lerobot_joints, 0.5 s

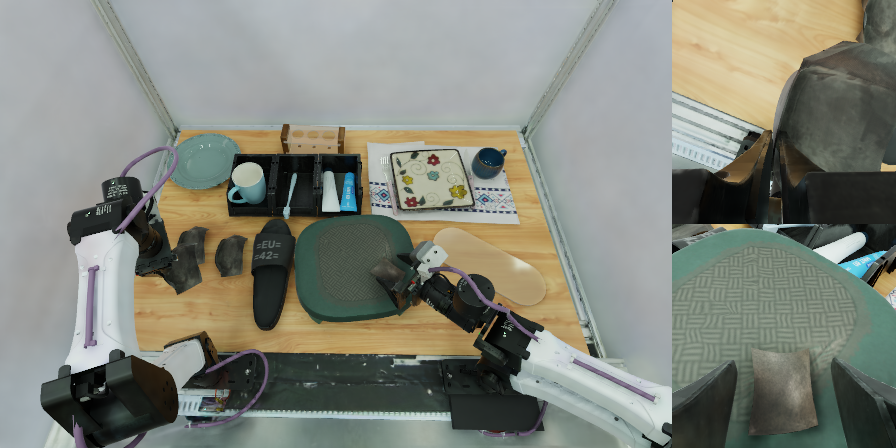R joints 51 34 11 14 4 -3, 189 -90 163, 66 73 -16, 75 -66 7, 64. L joints 19 63 62 -69 -7 -3, 175 387 178, 25 23 -94, 41 -91 -11, 6. Camera -112 13 856, 51 2 -86, 2 -100 -1
{"right_j1.pos": 51.2, "right_j2.pos": 33.8, "right_j3.pos": 11.0, "right_j4.pos": 14.4, "right_j5.pos": 3.5, "right_j6.pos": -3.5, "right_grip.pos": 76, "left_j1.pos": 19.4, "left_j2.pos": 63.1, "left_j3.pos": 61.6, "left_j4.pos": -69.4, "left_j5.pos": -7.4, "left_j6.pos": -2.8, "left_grip.pos": 7}

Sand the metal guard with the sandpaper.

{"right_j1.pos": 33.1, "right_j2.pos": 26.1, "right_j3.pos": 32.6, "right_j4.pos": -15.5, "right_j5.pos": -14.3, "right_j6.pos": -6.1, "right_grip.pos": 76, "left_j1.pos": 42.4, "left_j2.pos": 67.8, "left_j3.pos": 40.3, "left_j4.pos": -40.7, "left_j5.pos": -4.2, "left_j6.pos": 8.8, "left_grip.pos": 0}
